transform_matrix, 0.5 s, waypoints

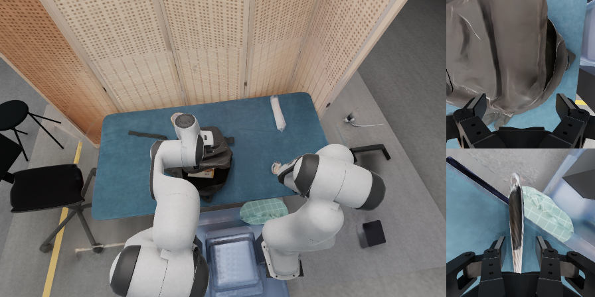R 275 -390 25, 0 2 -100, -65 76 1, 36. L 366 134 266, 6 0 -100, -99 -9 -6, 81. Camera -115 6 1225, 48 0 -88, -4 -100 -2
right matrix: -0.763 -0.646 0.003 0.275 -0.646 0.763 0.019 -0.390 -0.014 0.013 -1.000 0.025; gripper: 0.036
left matrix: 0.090 -0.994 0.064 0.366 -0.996 -0.090 0.004 0.134 0.002 -0.064 -0.998 0.266; gripper: 0.081

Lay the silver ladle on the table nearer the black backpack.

right matrix: -0.757 -0.654 -0.001 0.276 -0.654 0.757 -0.003 -0.396 0.003 -0.002 -1.000 0.017
left matrix: 0.097 -0.993 0.072 0.367 -0.995 -0.097 0.001 0.133 0.006 -0.072 -0.997 0.267
